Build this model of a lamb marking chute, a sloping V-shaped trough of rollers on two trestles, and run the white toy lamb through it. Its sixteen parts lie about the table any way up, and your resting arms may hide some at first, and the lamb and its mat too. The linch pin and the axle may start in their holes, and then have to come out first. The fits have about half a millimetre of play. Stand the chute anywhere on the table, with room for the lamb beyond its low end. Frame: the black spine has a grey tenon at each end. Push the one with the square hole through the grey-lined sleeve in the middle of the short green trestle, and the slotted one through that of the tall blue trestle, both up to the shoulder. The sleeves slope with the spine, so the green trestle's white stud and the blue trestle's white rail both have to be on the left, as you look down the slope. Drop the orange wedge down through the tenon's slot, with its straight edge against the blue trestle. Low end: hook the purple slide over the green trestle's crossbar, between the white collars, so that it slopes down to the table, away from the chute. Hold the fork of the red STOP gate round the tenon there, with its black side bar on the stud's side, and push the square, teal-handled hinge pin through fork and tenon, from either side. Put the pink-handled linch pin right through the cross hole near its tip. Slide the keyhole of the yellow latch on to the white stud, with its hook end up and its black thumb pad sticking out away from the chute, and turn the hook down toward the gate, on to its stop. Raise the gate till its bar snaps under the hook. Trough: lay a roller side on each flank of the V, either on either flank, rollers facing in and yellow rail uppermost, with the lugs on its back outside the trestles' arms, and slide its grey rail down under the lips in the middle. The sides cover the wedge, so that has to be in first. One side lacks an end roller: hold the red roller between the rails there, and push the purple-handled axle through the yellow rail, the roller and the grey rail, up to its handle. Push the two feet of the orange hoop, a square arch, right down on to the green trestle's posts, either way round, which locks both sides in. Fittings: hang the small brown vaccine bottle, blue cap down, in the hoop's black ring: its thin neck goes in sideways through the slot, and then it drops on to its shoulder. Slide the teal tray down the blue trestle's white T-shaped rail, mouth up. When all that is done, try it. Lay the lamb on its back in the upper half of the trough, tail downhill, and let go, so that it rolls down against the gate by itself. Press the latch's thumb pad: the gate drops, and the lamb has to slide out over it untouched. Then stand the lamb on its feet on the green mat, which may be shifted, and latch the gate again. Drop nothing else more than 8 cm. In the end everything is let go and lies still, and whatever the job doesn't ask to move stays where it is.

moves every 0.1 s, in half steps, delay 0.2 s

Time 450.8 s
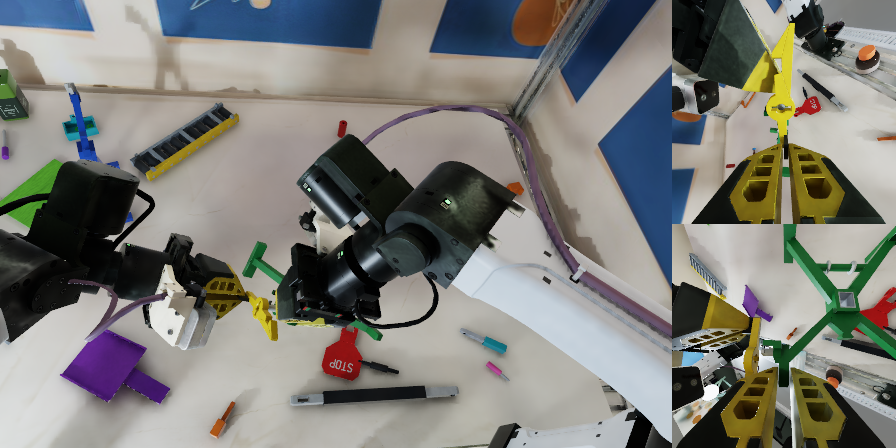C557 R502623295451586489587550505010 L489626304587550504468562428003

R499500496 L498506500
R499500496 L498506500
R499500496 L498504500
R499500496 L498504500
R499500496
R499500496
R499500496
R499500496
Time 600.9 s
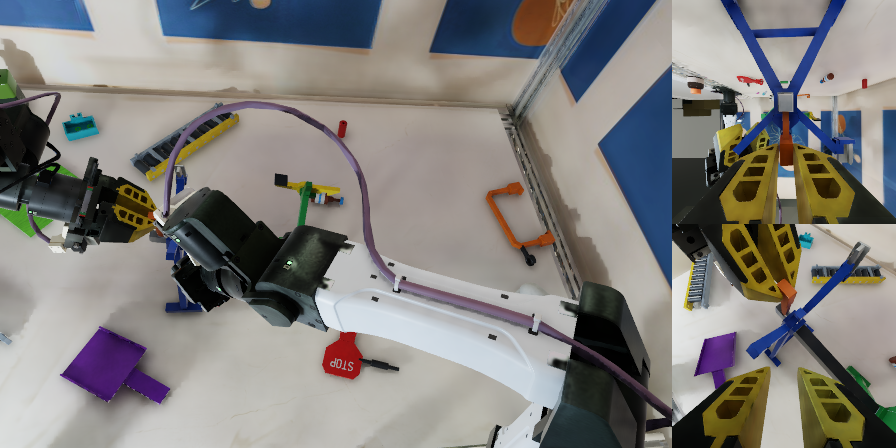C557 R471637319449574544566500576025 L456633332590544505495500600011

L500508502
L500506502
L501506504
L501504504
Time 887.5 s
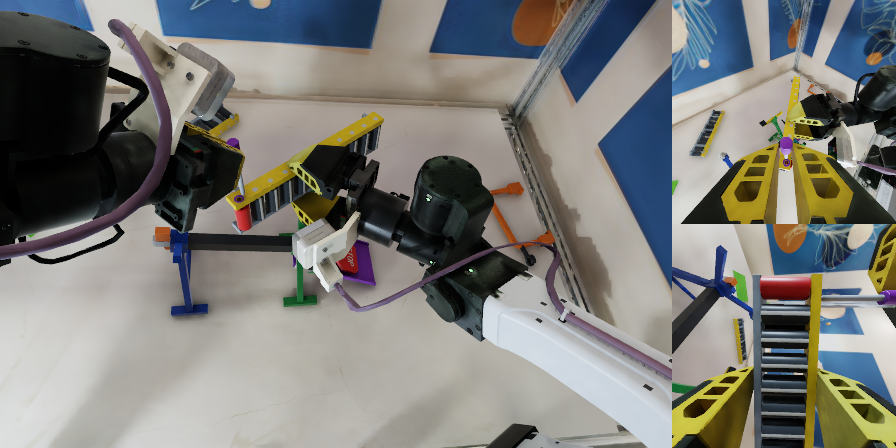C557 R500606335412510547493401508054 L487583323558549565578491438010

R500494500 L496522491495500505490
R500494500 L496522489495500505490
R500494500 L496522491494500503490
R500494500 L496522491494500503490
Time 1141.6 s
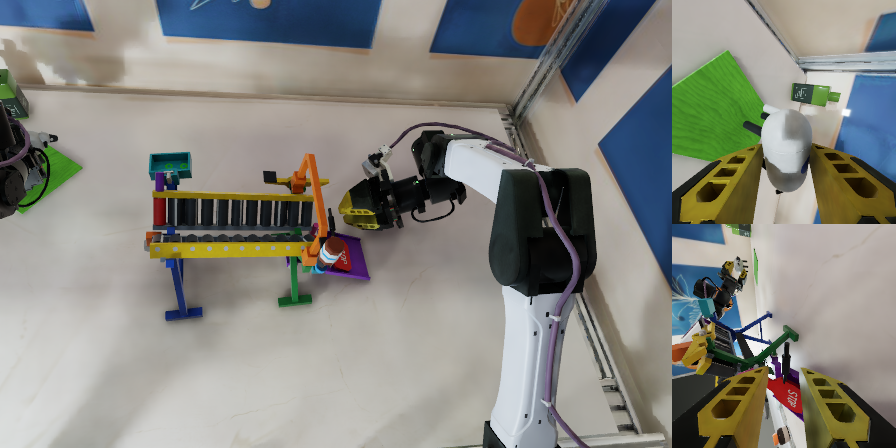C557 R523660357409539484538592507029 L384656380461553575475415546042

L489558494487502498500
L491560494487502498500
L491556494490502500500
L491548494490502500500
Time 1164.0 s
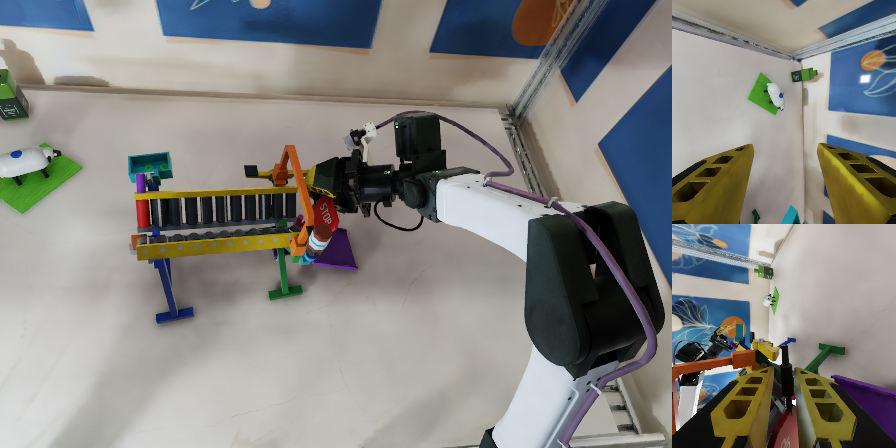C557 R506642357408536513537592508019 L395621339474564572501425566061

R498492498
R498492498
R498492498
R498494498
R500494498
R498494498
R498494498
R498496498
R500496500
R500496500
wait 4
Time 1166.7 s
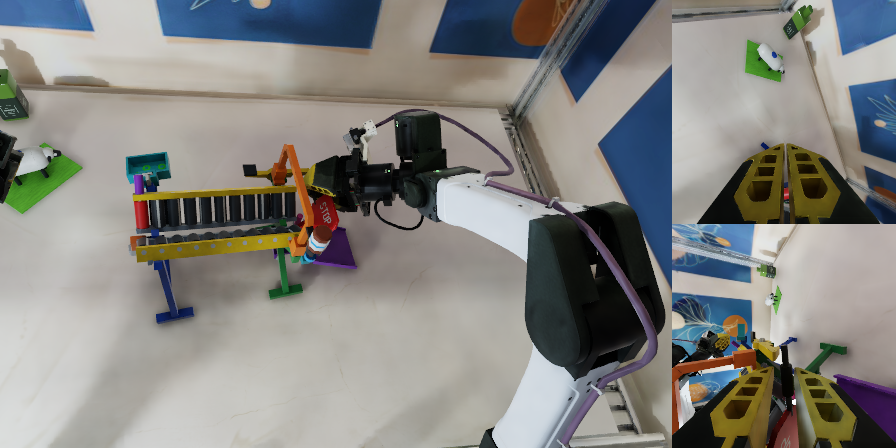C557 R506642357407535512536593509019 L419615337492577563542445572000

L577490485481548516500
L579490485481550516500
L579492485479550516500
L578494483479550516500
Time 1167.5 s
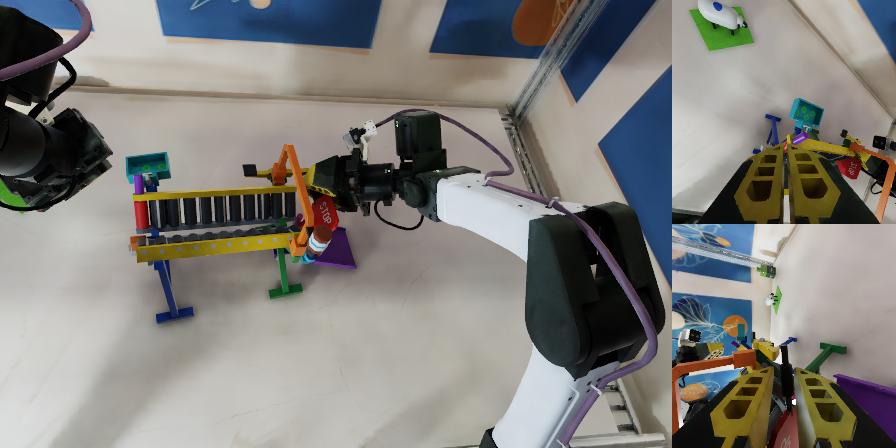C557 R506642357407535512536593509019 L443614337506588548579467551000

L573498478477550517500
L573504476477550517500
L572506474477550517500
L575510477478550514500
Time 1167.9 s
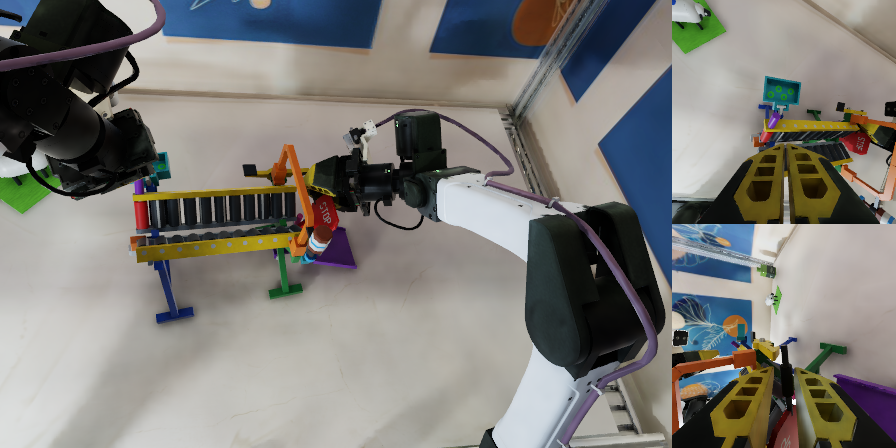C557 R506642357407535512536593509019 L456614337508592538592478533000

L576514481480550514500
L570526484484544511500
L567534487485538507500
L549528492490528502500
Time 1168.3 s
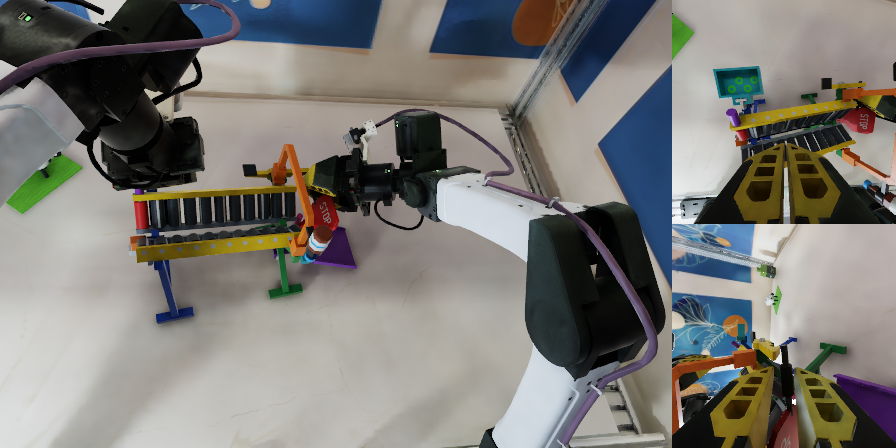C557 R506642357407535512536593509019 L468617338509595530598487512000

L539516503498520498500
L530524498497516496500
L529536494497516496500
L527550491494516499500
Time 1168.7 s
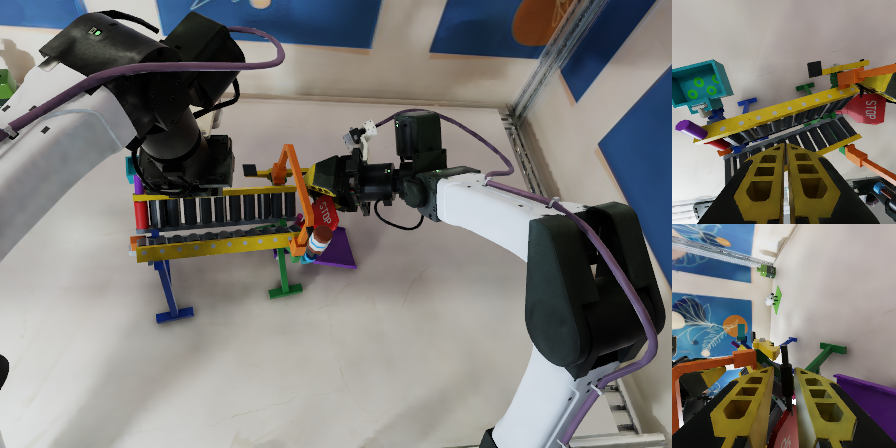C557 R506642357407535512536593509019 L473622338508596526600491503000

L524542489496516499500
L523520493499512496500
L517514495501510494500
L513510493499506494500
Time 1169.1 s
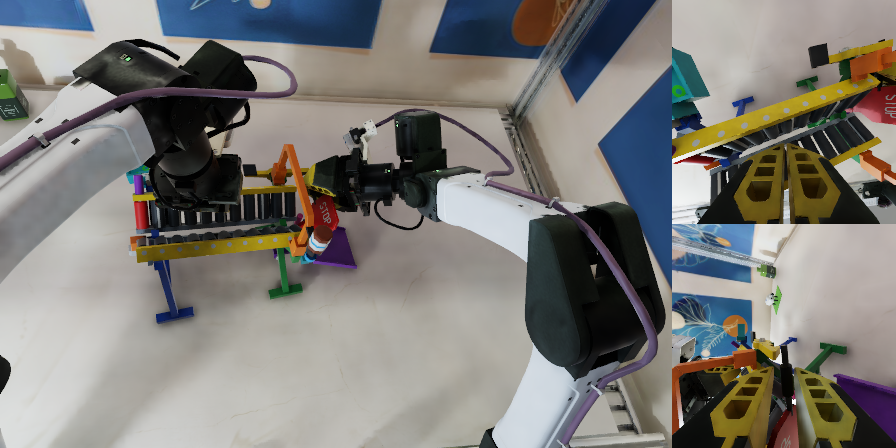C557 R506642357407535512536593509019 L475631337506597522600494498000

L509510492499506494500
L507504493501504494500
L506504491501504494500
L504500491500504492500
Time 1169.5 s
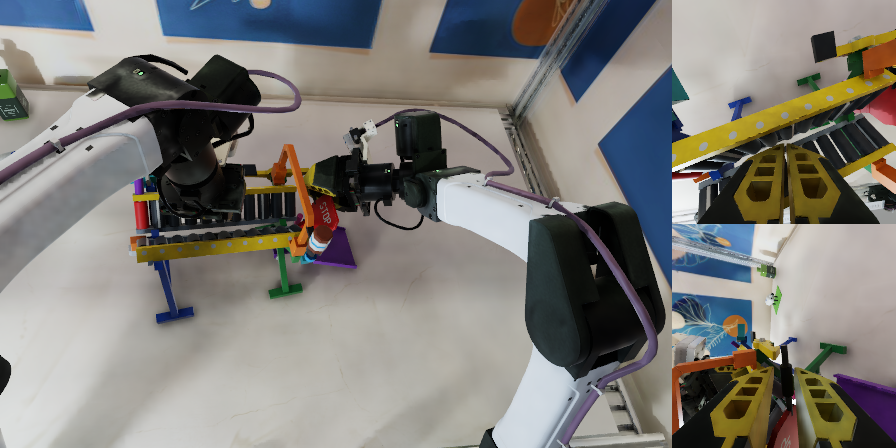C557 R506642357407535512536593509019 L475635337506598520600495498000

L503494493500504492500
L503490493501504494500
L505488493501504494500
L505488493503504493500
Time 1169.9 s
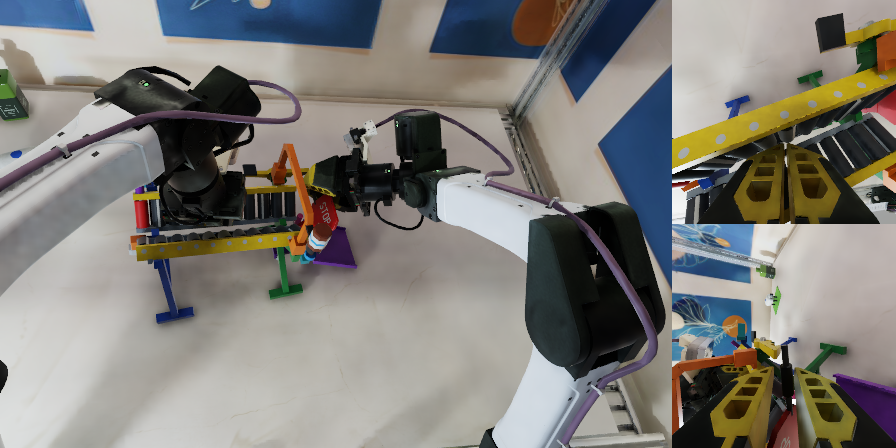C557 R506642357407536513537593508019 L475637337506598519600494497000

L505488493503504493500
L505486493501504494500
L505484495501504496500
L505486495
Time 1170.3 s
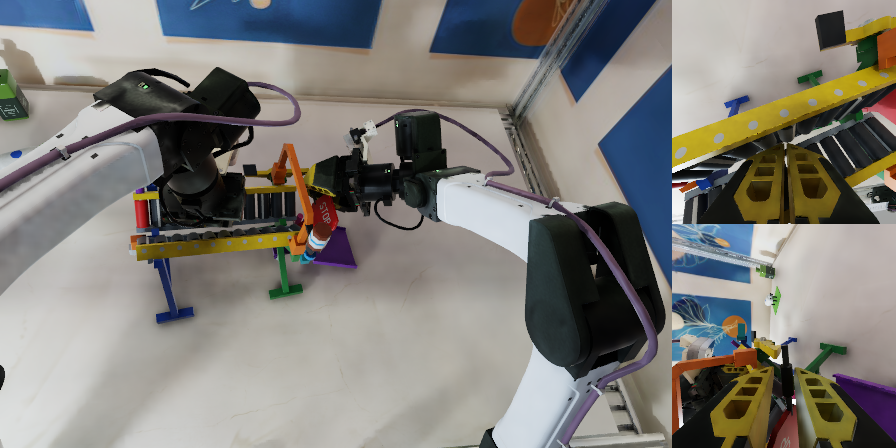C557 R506642357407536513537593508019 L475637336507598520600494497000

L503486495
L501486496
L502488498
L502494498
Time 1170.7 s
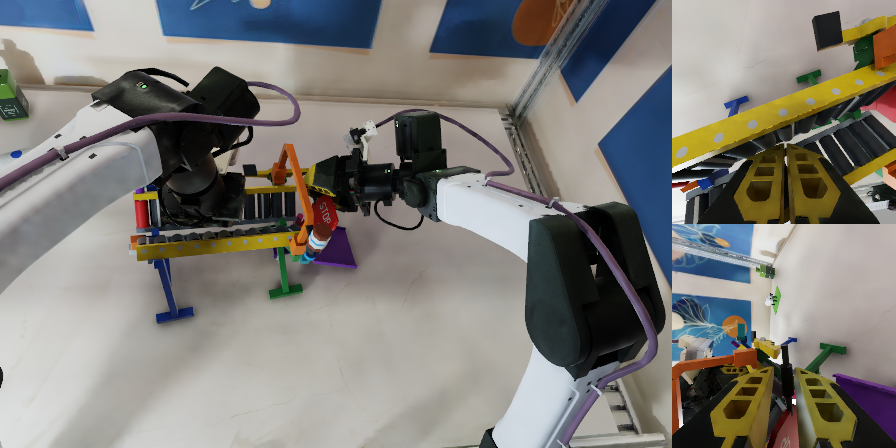C557 R506642357407536513537593508019 L475636336508598520600493495000

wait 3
L502506502502498498500
L505510503503498495500
L505512503503498495500
L502516502
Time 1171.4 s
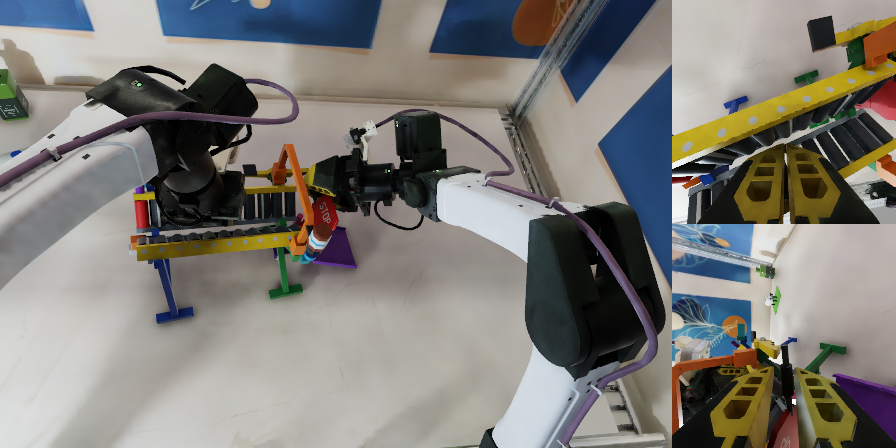C557 R506642357407536513537593508019 L475636336509597521600492495000

L500518502
L498516502
L498516502500498500500
L498516502
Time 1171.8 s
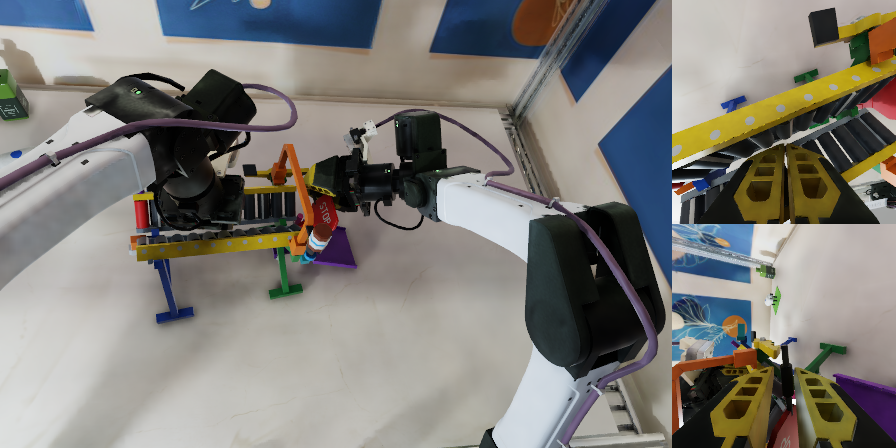C557 R506642357407536513537593508019 L475638335510597521599491495000

L498516500
L498516500
L498514498
L496514499
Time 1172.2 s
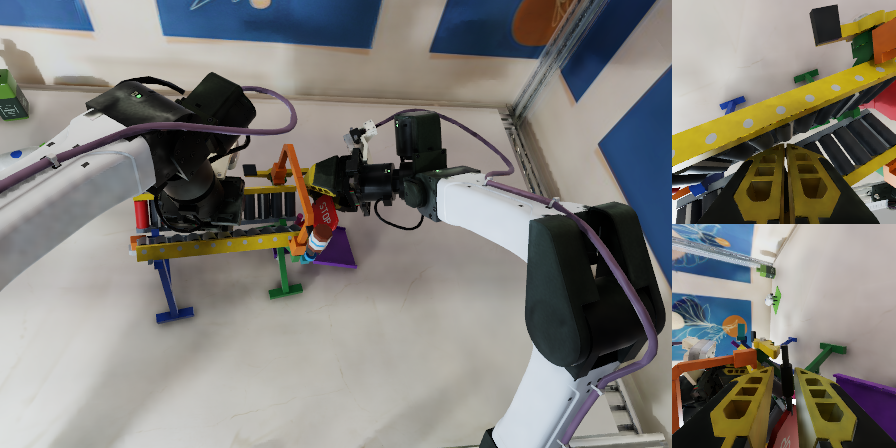C557 R506642357407536513537593509019 L476638336510597522599491495000

L496514499
L498514498
L498514498
L498514498
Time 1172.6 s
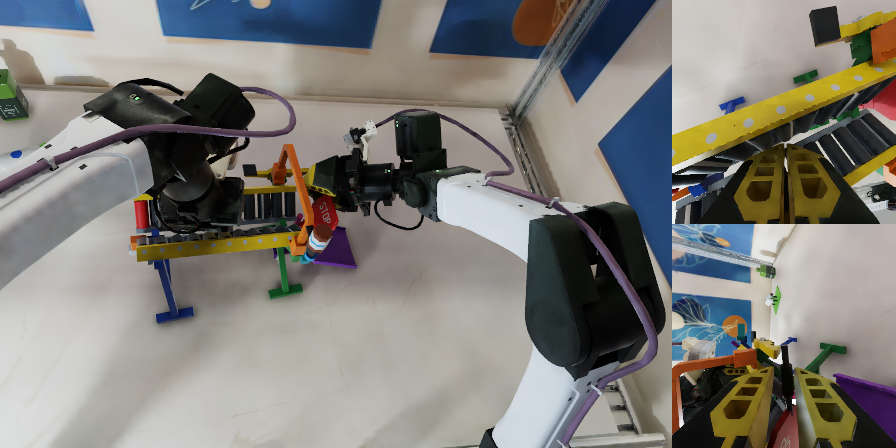C557 R506642357407536513537593509019 L476638336511597523599490495000

L498514498
L498512498
L498512498
L498512498
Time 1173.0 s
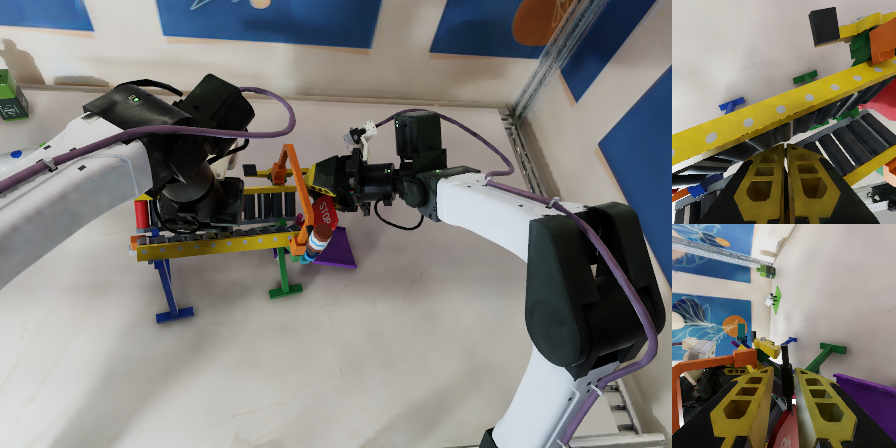C557 R506642357407536513537593509019 L475638336511597523599490495000

L498512498
L498512498
L498512498
L498512498
L498510498
L500512498
L500510498
L500510498
L500510498
L500510498
L500510498
R498504500502498498500 L500510498
R494506503505496493500 L500510498
R491502506504498491500 L500510498
R487500509504500489500 L500510498
R481496510506500489500 L499510496
R478492510506500489500 L499510496
R475488509508500490500 L499510496
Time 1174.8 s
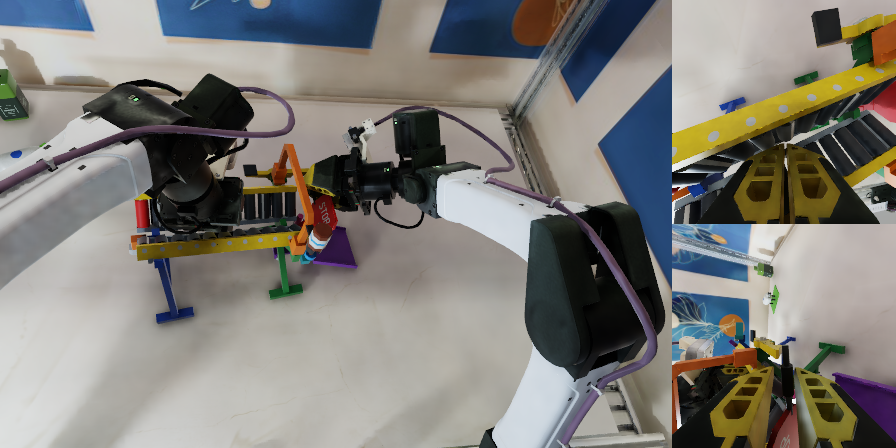C557 R505642357409539512540591509019 L475638336511597523599490496000

R473486505509498494500 L499510496
R476488505507498497500 L501510496
R478488504508496498500 L501510496
R481490506508496498500 L501510496
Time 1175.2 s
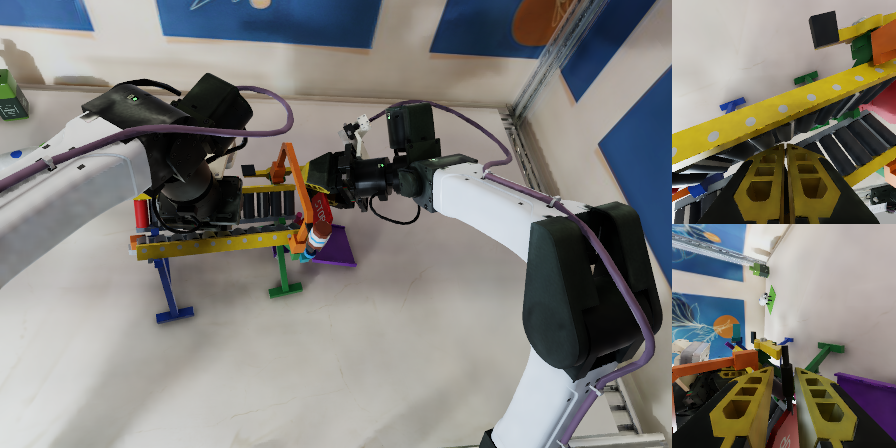C557 R504641358410542513544590509019 L475638336511597523599490496000

R495514505501502494500 L501508496
R496526499497502493500 L503508495
R504556497489508486500 L501508496
R506572499484510483500 L501508496
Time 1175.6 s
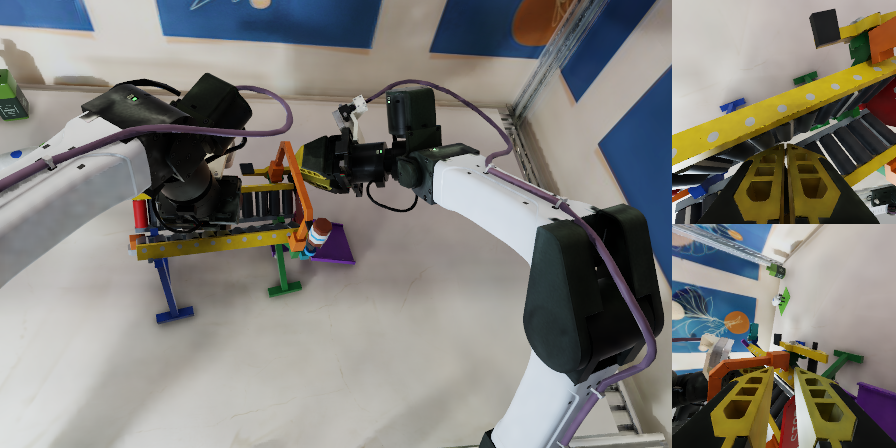C557 R500630359407534512536591522019 L475638336510597523599490497000

R511572502482510483500 L501508496
R513570502482510483500 L501508496
R512566500483508485500 L501508496
R510556500486506489500 L501508496
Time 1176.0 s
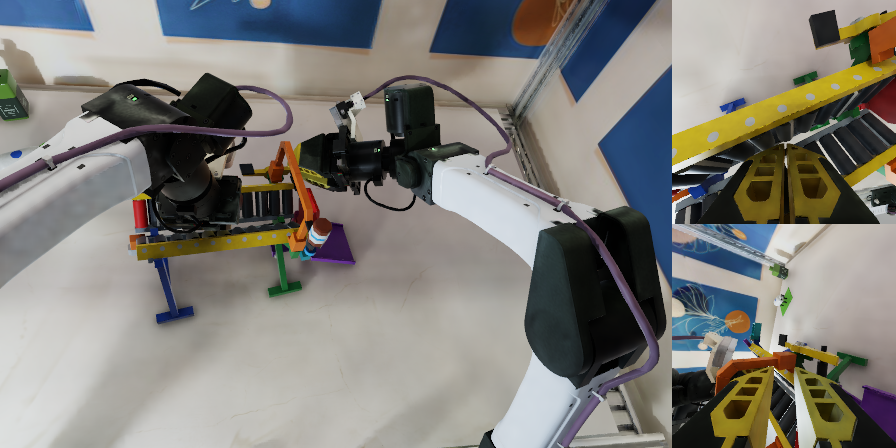C557 R500632358408536513538590521019 L475638336510597523599490497000

R506538499491504494500 L501508496
R502516500495502497500 L501508496
R502514498 L501508496
R502514498 L501508496
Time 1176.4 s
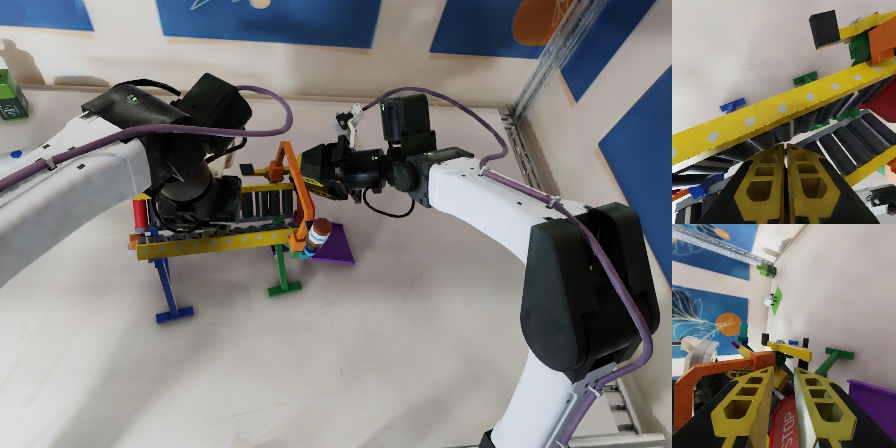C557 R501637358410541513542589516018 L475638336510597523599490497000

R502514498 L503508495
R502514498 L503508495
R502514498 L501508496
R502512498 L501508496
R499512496 L501508496
